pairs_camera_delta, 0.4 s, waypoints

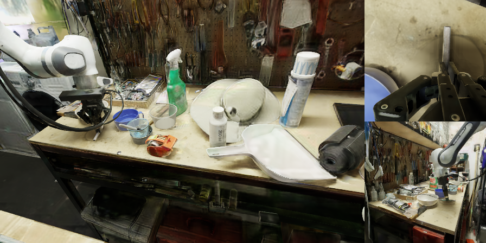R -340 32 767, 7 94 34, -100 7 2, 8. Camera 447, -8 -82 -56

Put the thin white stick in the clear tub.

position x=+70 y=-98 z=-52 rotation rx=+11.3 ry=+15.9 rz=+5.2 grip=-7
